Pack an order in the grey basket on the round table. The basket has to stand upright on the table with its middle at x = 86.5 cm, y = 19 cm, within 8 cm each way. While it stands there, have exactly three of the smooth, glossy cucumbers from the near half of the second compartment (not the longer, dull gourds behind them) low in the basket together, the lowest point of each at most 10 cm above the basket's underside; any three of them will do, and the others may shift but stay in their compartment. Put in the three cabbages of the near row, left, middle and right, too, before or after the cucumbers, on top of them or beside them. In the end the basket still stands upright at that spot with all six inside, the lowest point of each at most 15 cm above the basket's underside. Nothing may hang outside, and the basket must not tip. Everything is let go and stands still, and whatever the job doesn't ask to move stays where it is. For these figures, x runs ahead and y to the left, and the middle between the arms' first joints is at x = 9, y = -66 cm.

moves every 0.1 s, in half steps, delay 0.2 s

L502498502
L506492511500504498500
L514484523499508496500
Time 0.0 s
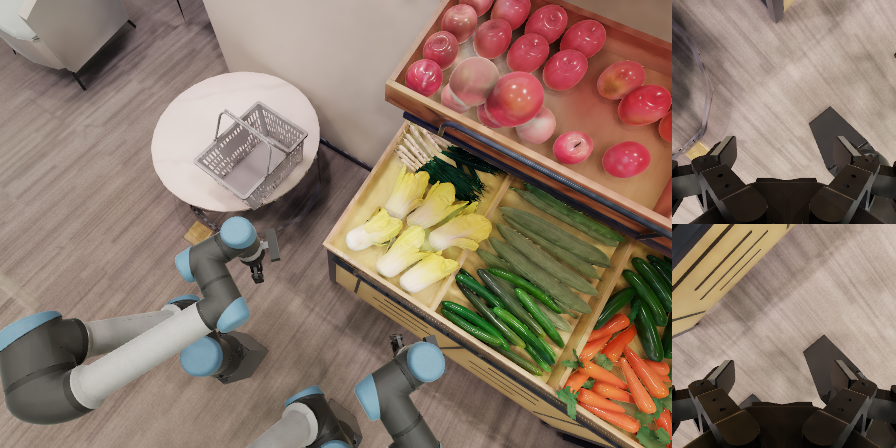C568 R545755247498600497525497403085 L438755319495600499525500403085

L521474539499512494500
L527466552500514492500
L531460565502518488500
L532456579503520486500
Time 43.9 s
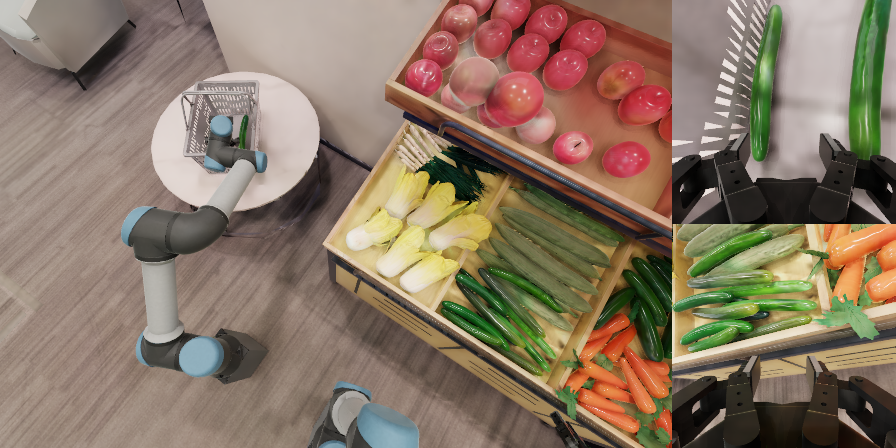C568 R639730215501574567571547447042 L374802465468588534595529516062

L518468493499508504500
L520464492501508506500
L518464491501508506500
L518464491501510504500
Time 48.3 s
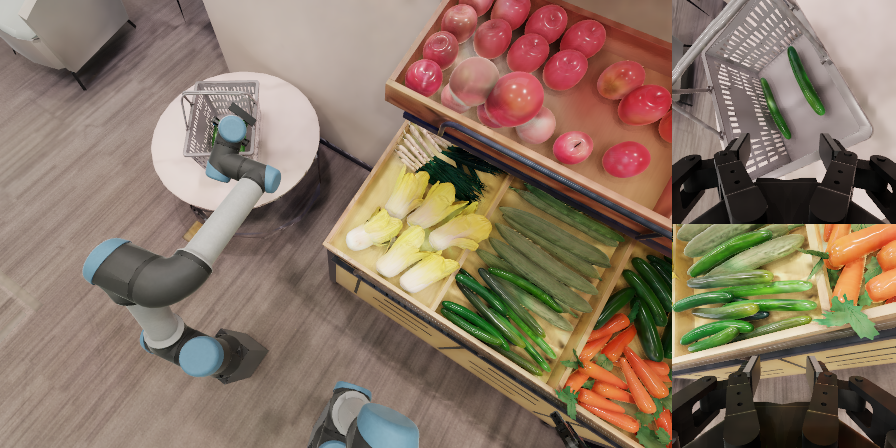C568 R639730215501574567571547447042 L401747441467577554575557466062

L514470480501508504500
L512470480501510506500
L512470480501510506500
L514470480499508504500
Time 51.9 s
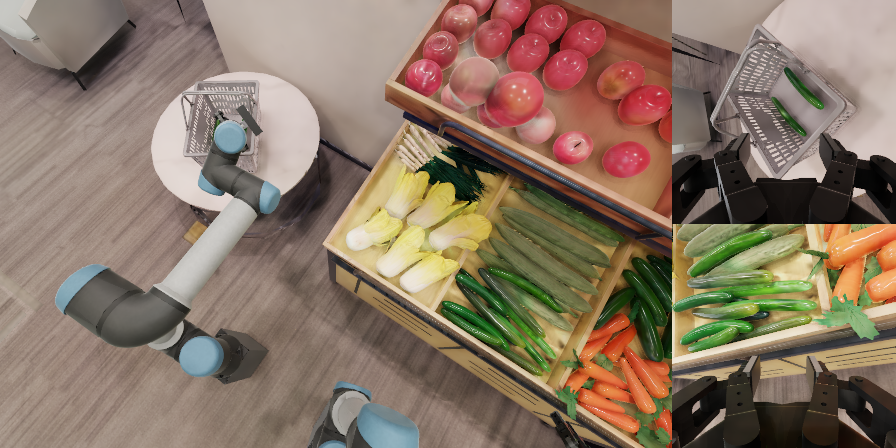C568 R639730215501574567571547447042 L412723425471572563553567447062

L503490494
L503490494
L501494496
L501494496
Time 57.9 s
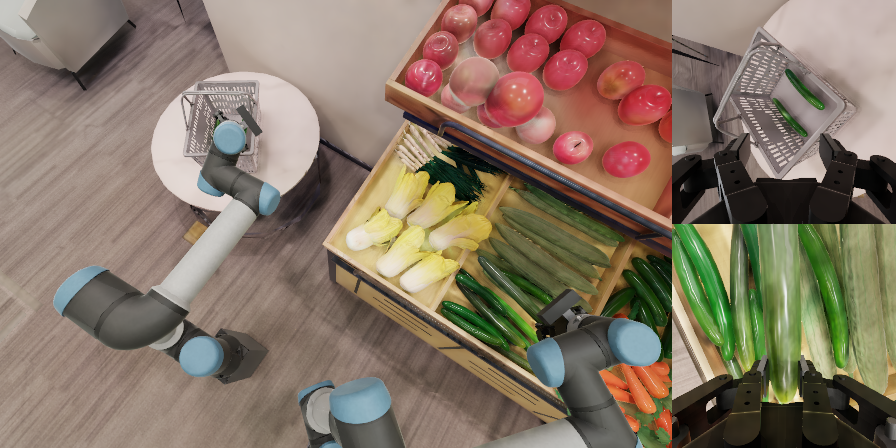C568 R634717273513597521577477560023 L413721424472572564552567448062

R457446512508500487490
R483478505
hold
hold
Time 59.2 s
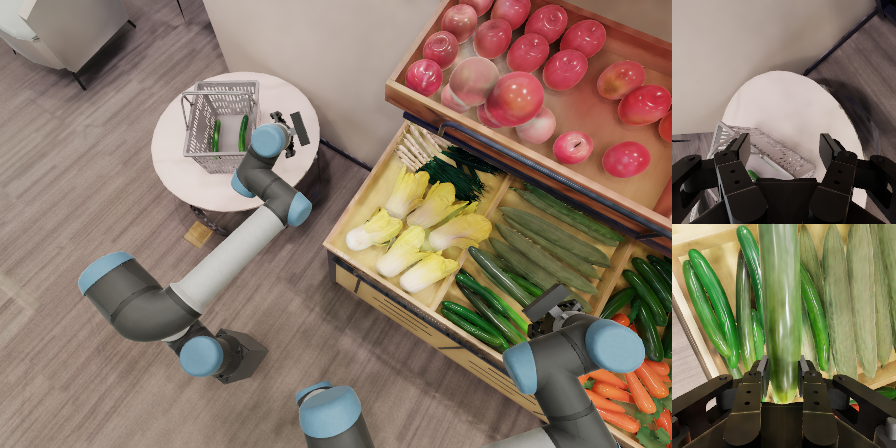C568 R626706275521594526574468558023 L464718418505577564529560426062

L791480339492578490500
L813470276492590488500
L772474299494578491500
L729472278494574491500
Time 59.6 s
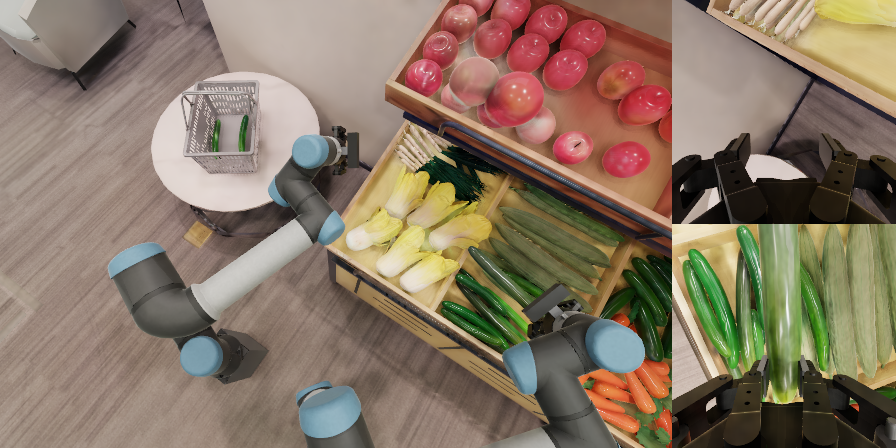C568 R626706275521594526574468558023 L528712386543578545487554417062

L715468245494578489500
L682472276494568489500
L631478303496556491500
L600480323497548493500
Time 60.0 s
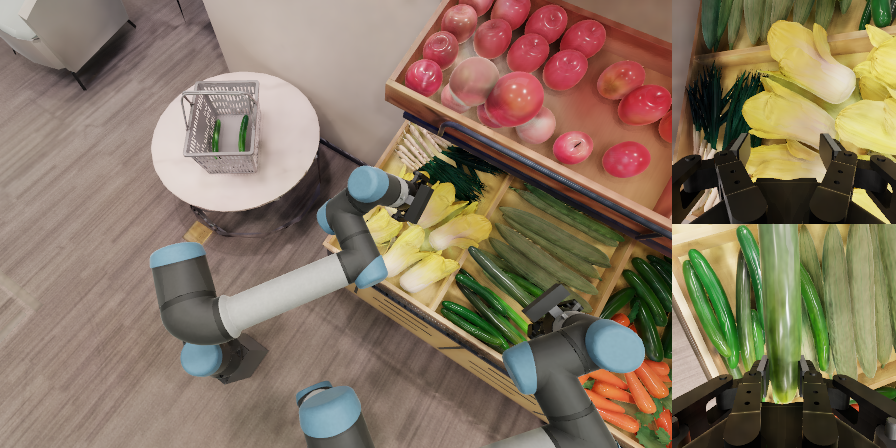C568 R626706275521594526574468558023 L568705342564575515453554430062

L596480323497546493500
L539496422498520498500
L512506482
L504508501
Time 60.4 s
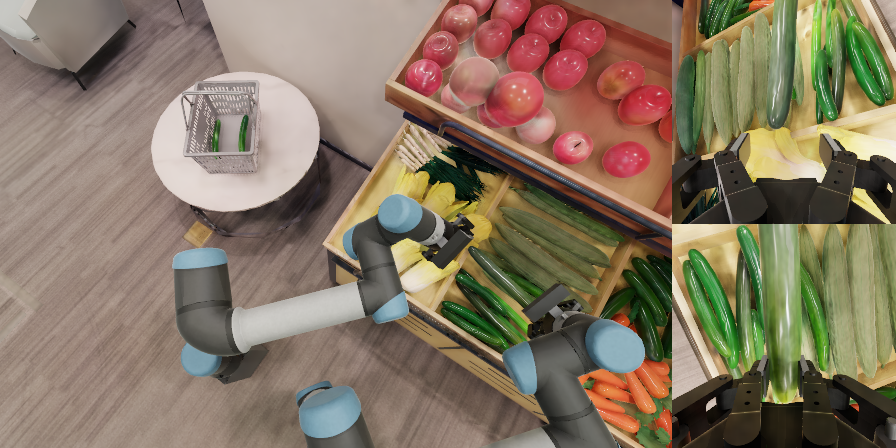C568 R626706275521594526574468558023 L582701316569573499440555442062

L504508501
L504508501
L502508500
L502506500
hold
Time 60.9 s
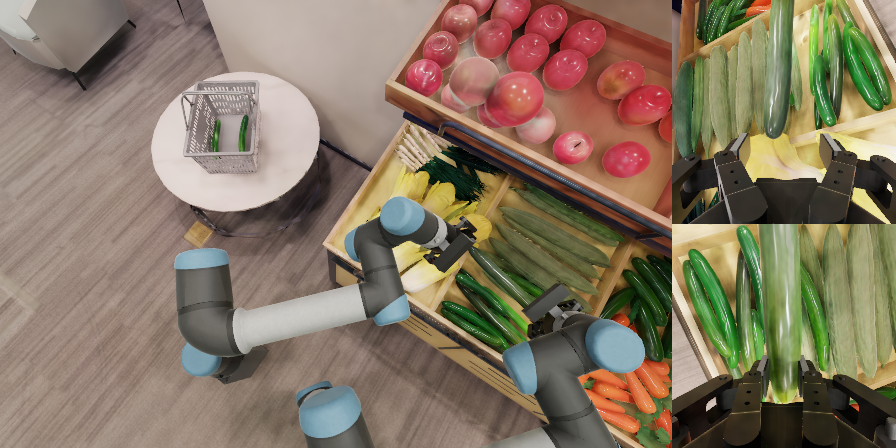C568 R626706275521594526574468558023 L582702316569573499440555442062

hold
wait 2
L538508481500502500500
L607524441500508500500
L633534421500510500500
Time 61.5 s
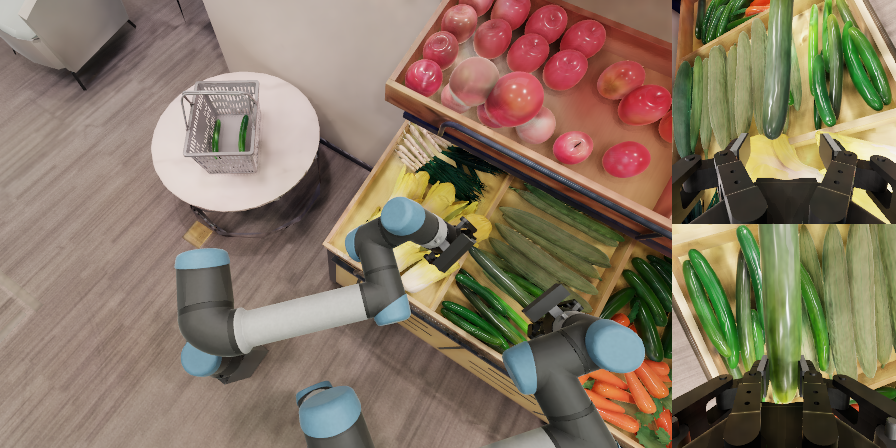C568 R626706275521594526574468558023 L583702316569573498440555442062

L583524446500506500500
L524508482
hold
hold
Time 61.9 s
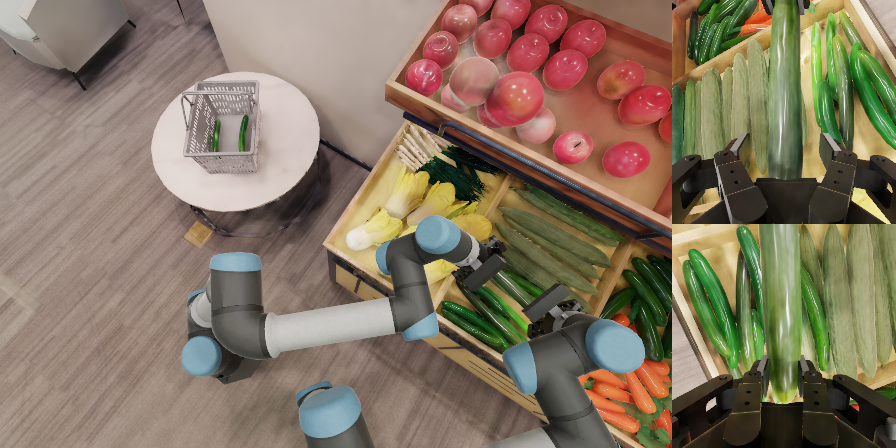C568 R626706275521594526574468558023 L600707306568573495438555445062

hold
hold
L500498500500500500460
L500498500500500500460
L500498500500500500460
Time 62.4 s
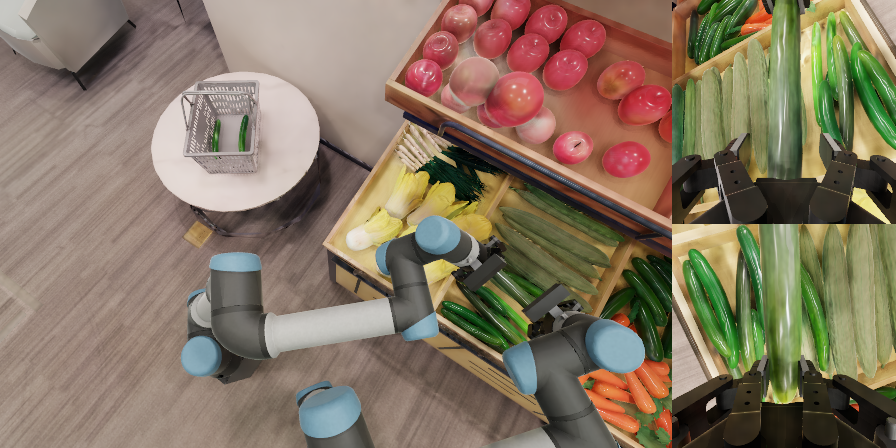C568 R626706275521594526574468558023 L600707306568573495438555445060

L500498500500500500460
L500498500500500500469
L500498500500500500472
L500498500500500500473
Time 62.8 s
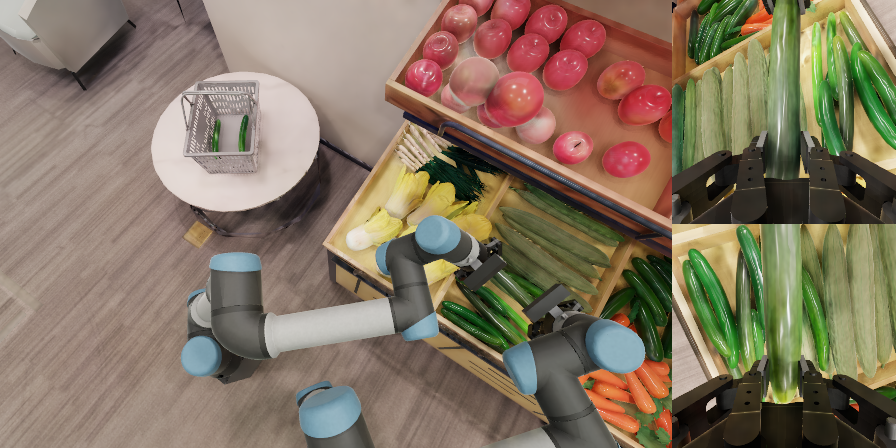C568 R626706275521594526574468558023 L600706306568573495438555444027

L500498500500500500473
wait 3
R498500500498500500540
R498500500498500502540
R500498500500500502540
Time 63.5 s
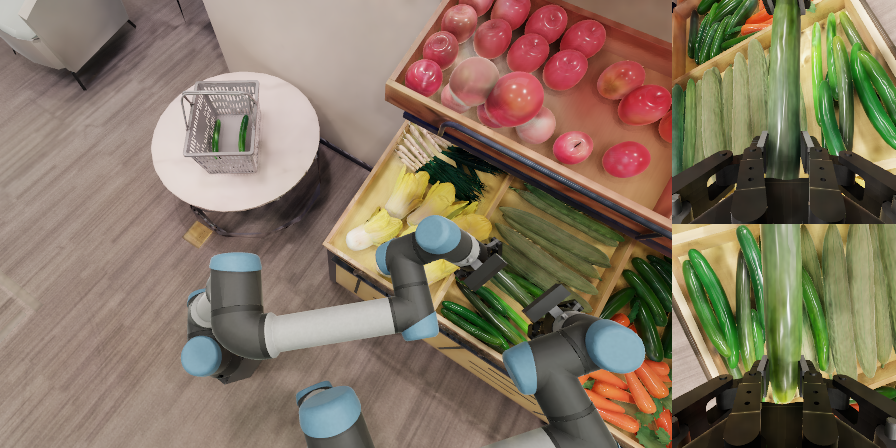C568 R626706275521594526574468558023 L600706306568573495438555444027

R500498502500500500540
R498474500501500492540
R493450497502502488531
R483432493506504479519
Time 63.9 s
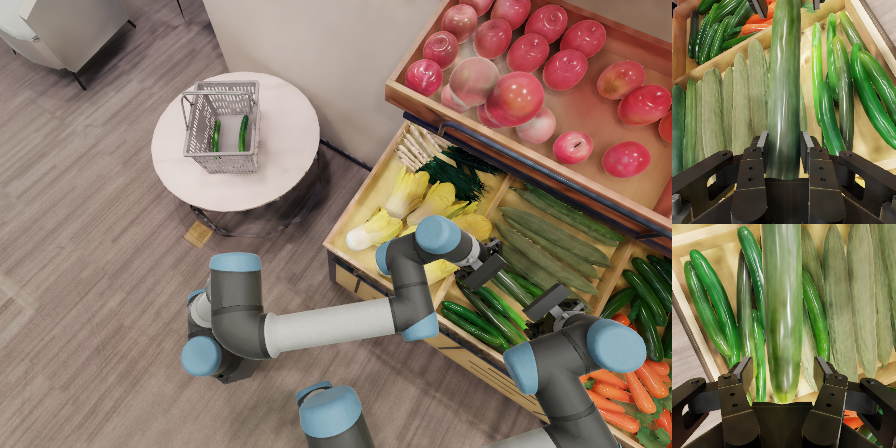C568 R625705275522594525574467559066 L600706306568573495438555444027

R475432491507506473508
R468434488509506465500
R466436487509506463500
R475460491506504477500
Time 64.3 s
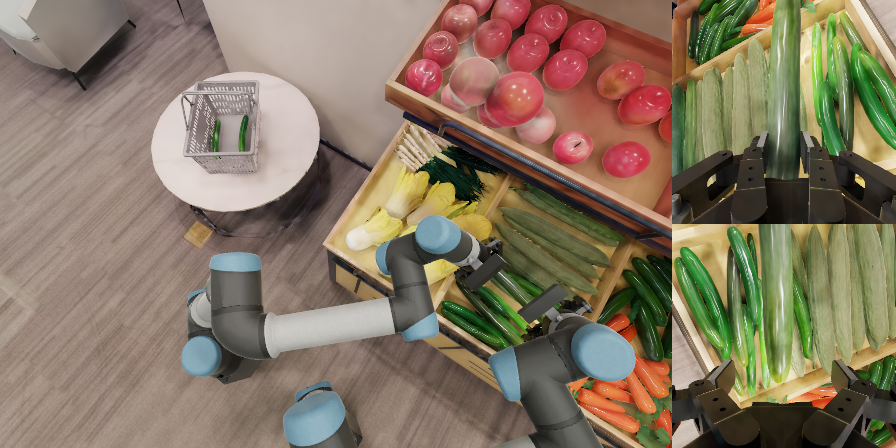C568 R622693273537589528570453555085 L600706306568573495438555444027

R488480498502502490500
hold
hold
hold
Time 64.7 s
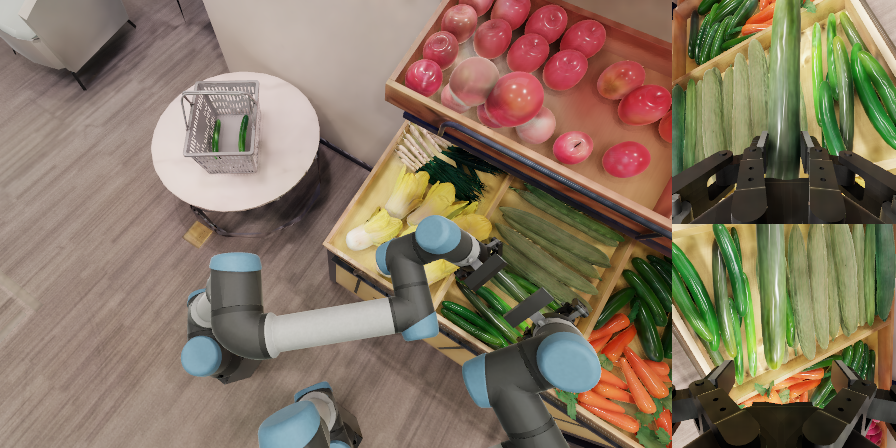C568 R619688272547583529565445552085 L600706306568573495438555444027

L488500522502496502490
L450494582503486507490
L389484666508470514490
L316472744510452520490
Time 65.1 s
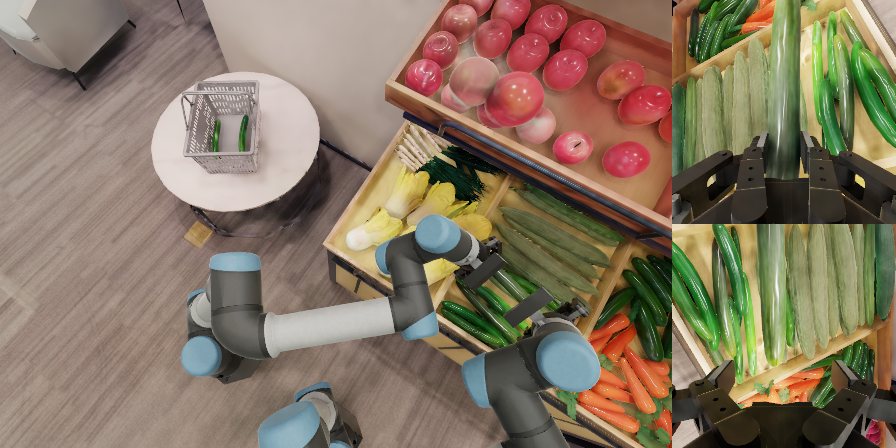C568 R619688272547583529565445552085 L597706311567574498438555443027

L360478673507464516490
L311474693507458518490
L230468722509446526490
L258470695508452522490
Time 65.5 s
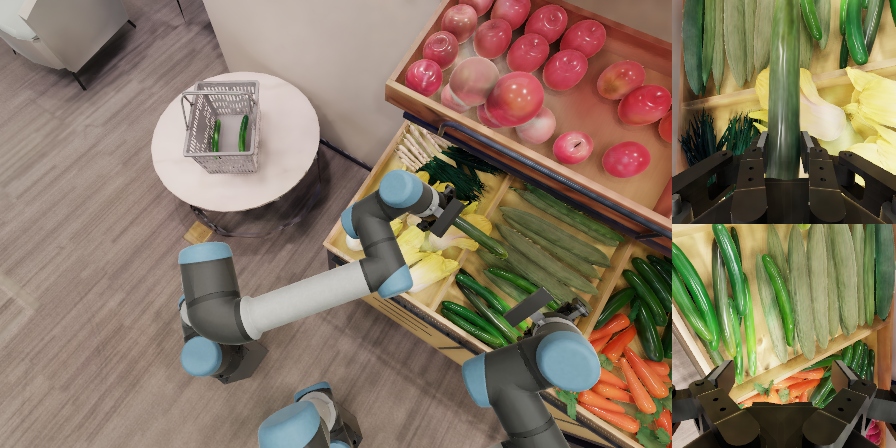C568 R619688272547583529565445552085 L571703345558580516448551432027

L220466671507448526490
L144464663506440532490
L187468637505446527490
L174466589505448529490
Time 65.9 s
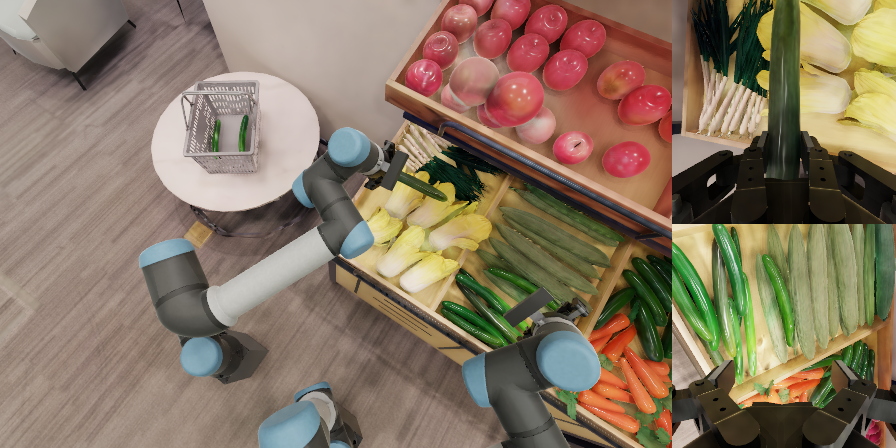C568 R619688272547583529565445552085 L514697384531587538467548419027

L126462554502442533490
L173466542503450529490
L196468496499454526490
L184468461496452530490
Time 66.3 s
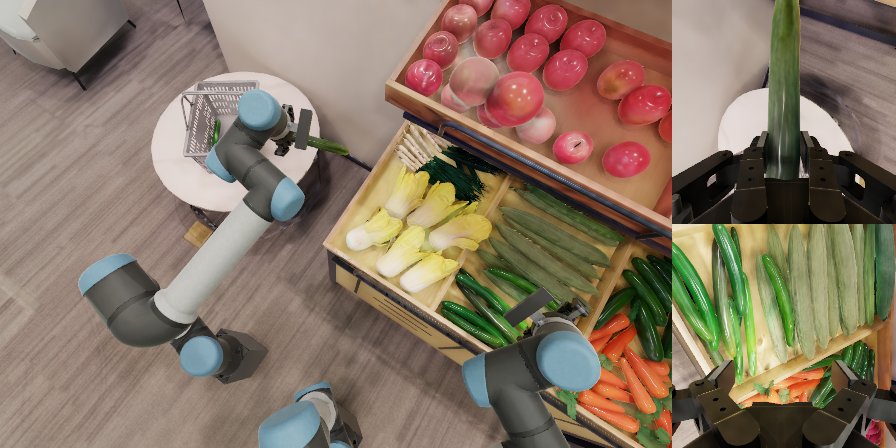C568 R619688272547583529565445552085 L450690397498589545488545411027

L225470461497458526490
L273474441498464522490
L292476426496466520490
L267474409496462524490
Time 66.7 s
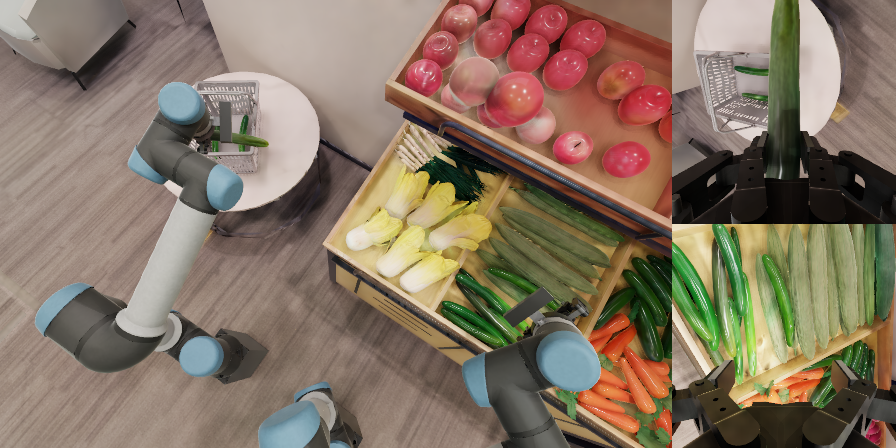C568 R619688272547583529565445552085 L407686392475588541502542409027

L362482435495478513490
L439492468499490506490
L484498489
L499500496
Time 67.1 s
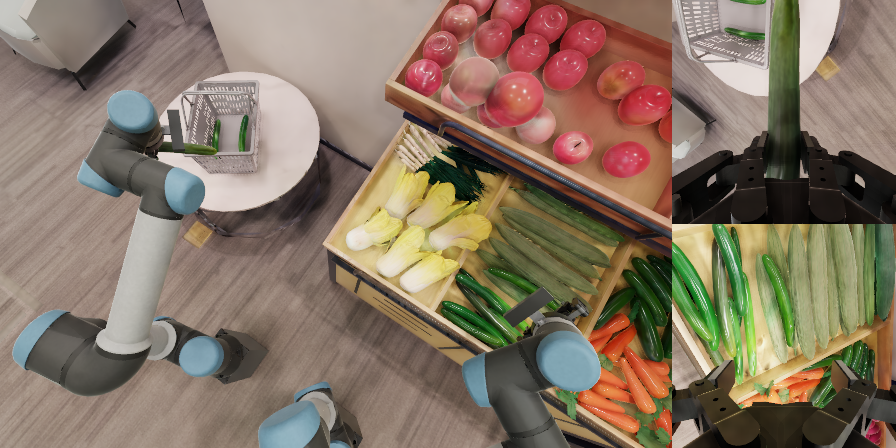C568 R619688272547583529565445552085 L375682380460586533514541410027

L499500496
L499500496
L499500496
hold
hold
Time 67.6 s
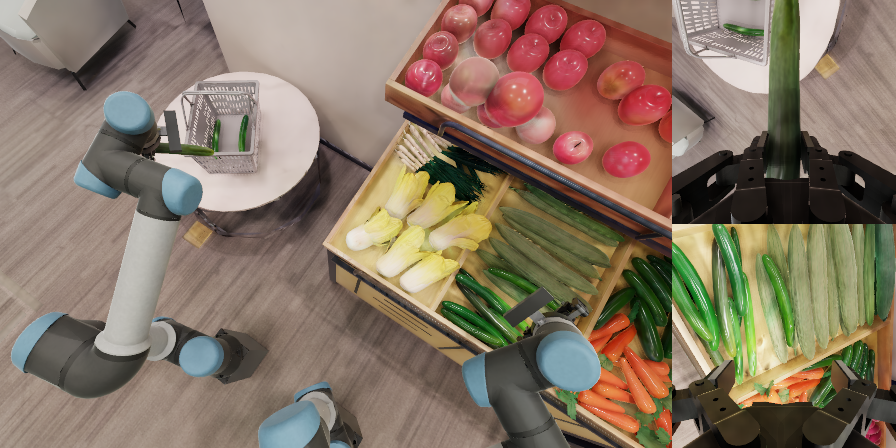C568 R619688272547583529565445552085 L375682379460585533514541410027

hold
L502504509
L511520537503492496490
L522546579508482491490
L532576620513472484490
L537604651516464481490
L539636674519456477490
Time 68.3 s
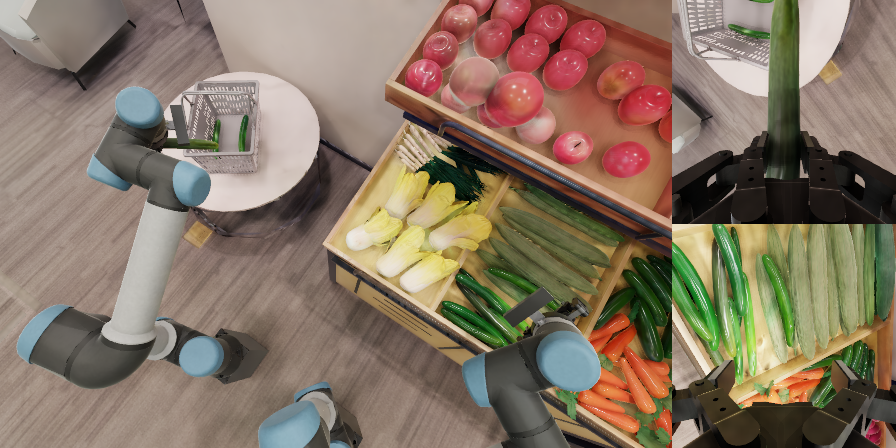C568 R619688272547583529565445552085 L378689391460586533524544414027

L534666689521450473490
L527694692524446472490
L520718689524444470490
L510740677522442470490
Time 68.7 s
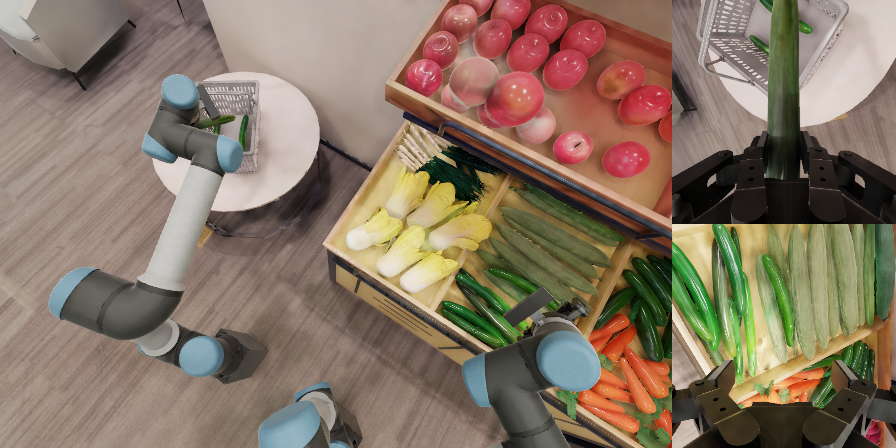C568 R619688272547583529565445552085 L385717424465587533555548432027

L498752660522444470490
L488756638520444469490
L481748614520448471490
L475734589517452475490
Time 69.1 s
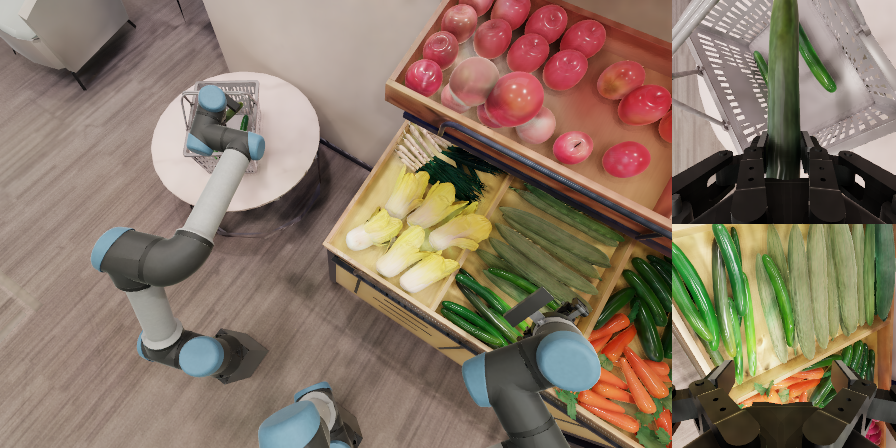C568 R619688272547583529565445552085 L386762454469589534583543465027

L473710566516458479490
L477678547512464482490
L480636529509474485490
L487586516504484491490
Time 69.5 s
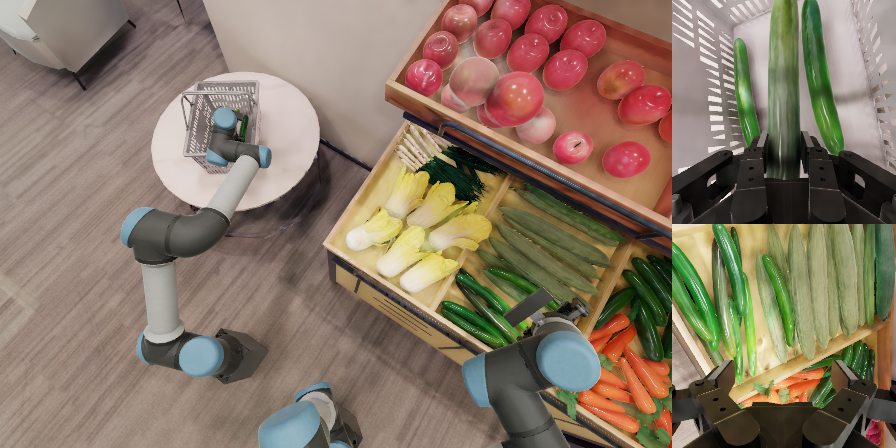C568 R619688272547583529565445552085 L382801468473589536595531494027

L493540507503494494490
L497514504
L498506502
L498504500
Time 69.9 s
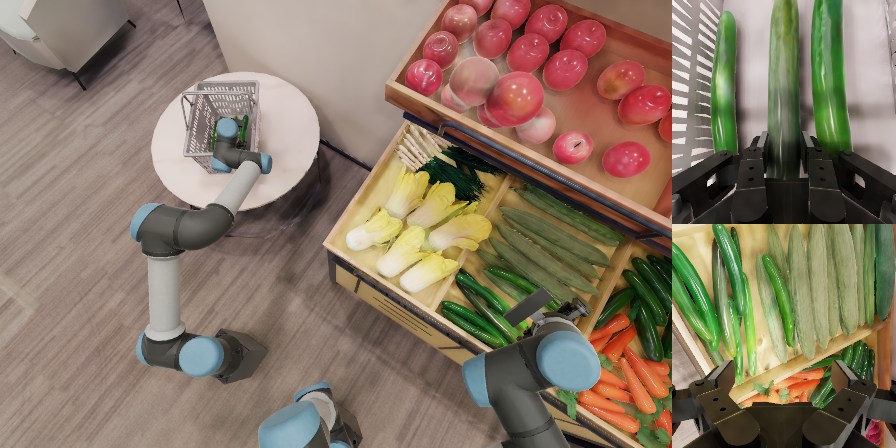C568 R619688272547583529565445552085 L380811470474590536596527501027

L498504500
L498504500
hold
hold
L500502500500500500540
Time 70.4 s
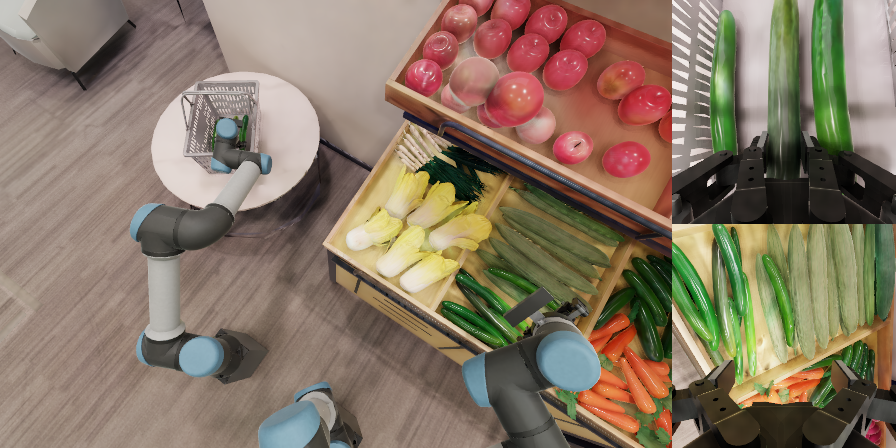C568 R619688272547583529565445552085 L380811470474590536596527501027

L500500500500500500540
L500500500500500500540
L500500500500500500540
L501452492504492499538
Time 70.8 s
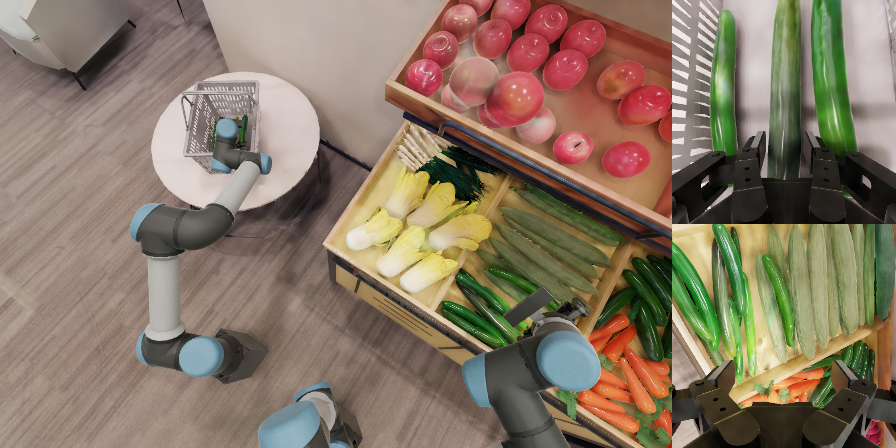C568 R619688272547583529565445552085 L380811470474590536596527501047

L505406483509486498526
L511370474513480496514
L518368471515480497500
L526368468515480497500
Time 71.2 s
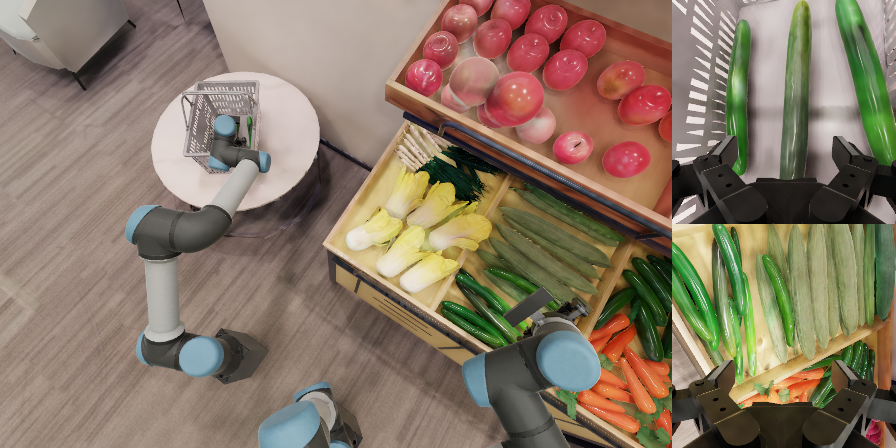C568 R619688272547583529565445552085 L380798468473588538596526509085

L531368467515480497500
L537372464513480496500
L538372462513480496500
L542374459513480498500
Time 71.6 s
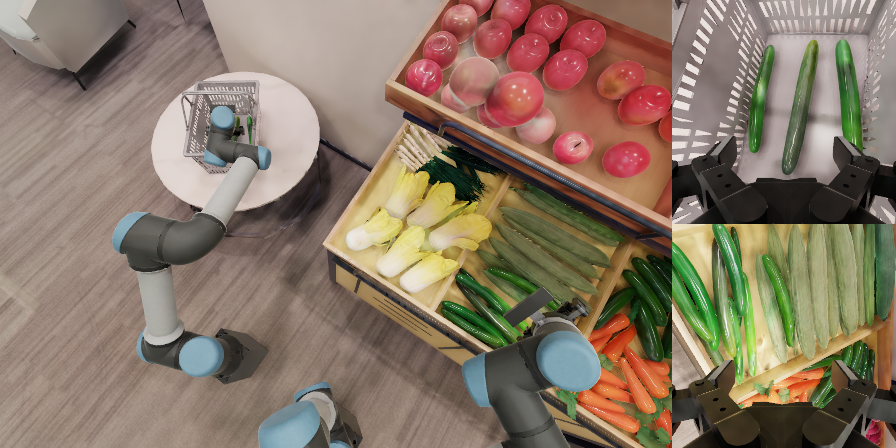C568 R619688272547583529565445552085 L385775462470586542595522524085

L545374457514480499500
L549378456515480497500
L549376458515480497500
L551378457515480497500
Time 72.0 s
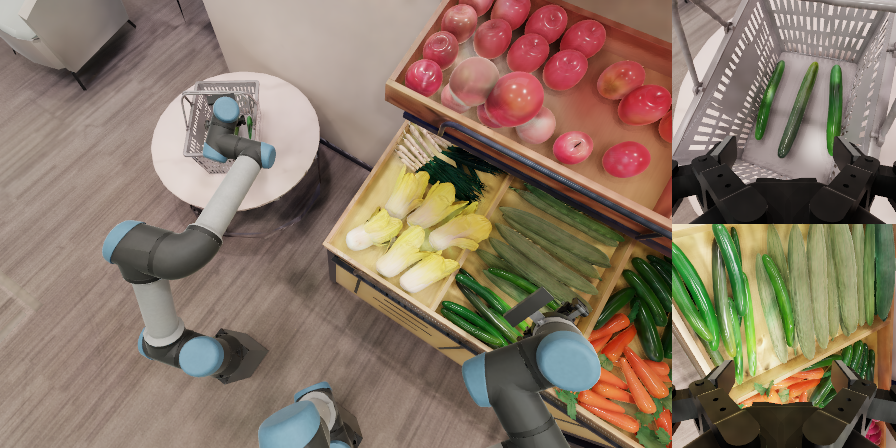C568 R619688272547583529565445552085 L393754455465582545591518538085

L551376457515480497500
L553378455515482497500
L553378455515482497500
L557378454515480497500
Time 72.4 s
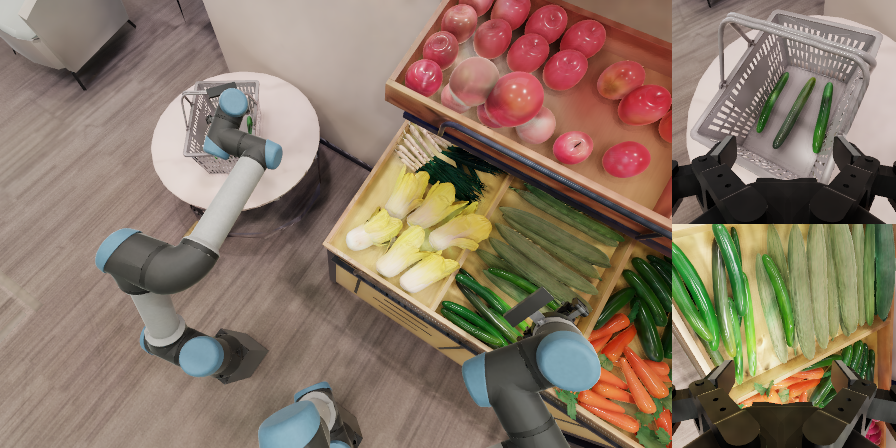C568 R619688272547583529565445552085 L403733447461579547586512550085

L557378454515480495500
L536420470511488498500
L515462486506496499500
L500490498
